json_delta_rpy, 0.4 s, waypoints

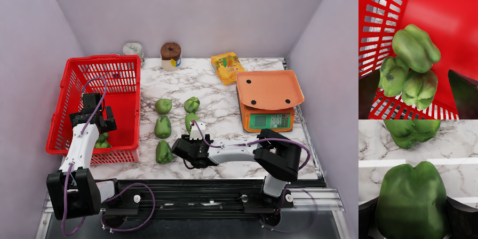R 218 -25 35, 73 -2 -68, 2 -100 4, 66. L 258 396 124, 44 39 -81, 40 -89 -22, 103. Camera -159 45 959, 49 0 -87, 0 -100 0

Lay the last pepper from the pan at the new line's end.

{"right": {"position": {"x": 3.6, "y": 5.6, "z": 6.1}, "rotation": {"roll": 0.7, "pitch": -0.8, "yaw": 0.4}, "grip": 0.25}, "left": {"position": {"x": -0.3, "y": 0.4, "z": 0.2}, "rotation": {"roll": -0.3, "pitch": 0.0, "yaw": -0.2}, "grip": 1.00}}
